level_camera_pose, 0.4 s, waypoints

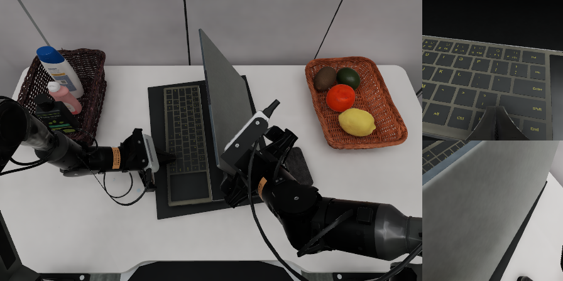R 70 509 256, -20 65 73, 64 -47 60, 100. L -102 660 319, 80 54 27, 31 1 -95, 0. Camera 688, 0 87 49, 100 0 0
R517627314480565573564453560100 L474665330580554527531501405000

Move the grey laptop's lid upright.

R532622315482568571581470550100 L474667329578557526531500405000
